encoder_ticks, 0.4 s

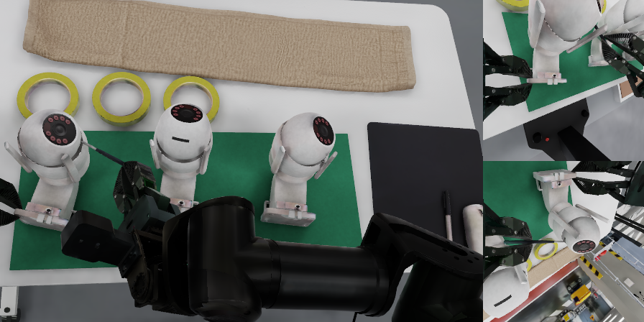R joints -43 -25 78 -123 -54 66 -61, 411 60 115, 80 28 -54, 59 -54 60, 7. L joints -37 66 -57 -97 11 3 -68, 362 241 57, -14 -51 -85, -97 23 2, 10. Camera 152 -3 851, 35 -15 -93, -5 -99 14
1564,1767,2932,649,1437,2795,1348,7,1623,2799,1402,940,2169,2080,1277,10

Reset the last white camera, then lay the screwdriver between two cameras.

1562,1770,2934,651,1440,2793,1352,0,1623,2799,1402,940,2169,2080,1277,0
